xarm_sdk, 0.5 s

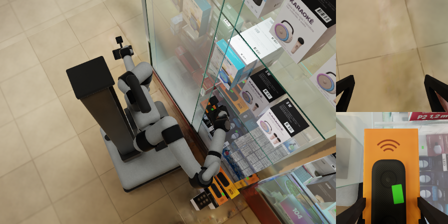R 411 -101 43, -4 52 -85, 100 7 0, 55. L 124 629 -199, 6 57 -82, 99 -10 0, 89. Base. Camera -45 -480 1554, 14 31 -94, 91 -42 0
right.set_servo_cartesian([411.1, -101.4, 42.6, 179.9, -31.3, 94.1])
right.set_gripper_position(516)
left.set_servo_cartesian([123.9, 628.6, -199.2, -179.8, -34.9, 84.0])
left.set_gripper_position(841)
base.move(0.0, 0.0, 0.0)

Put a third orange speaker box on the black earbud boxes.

right.set_servo_cartesian([423.8, -185.6, 70.5, 177.9, -31.2, 95.5])
right.set_gripper_position(132)
left.set_servo_cartesian([124.1, 628.5, -199.2, -179.8, -34.9, 84.1])
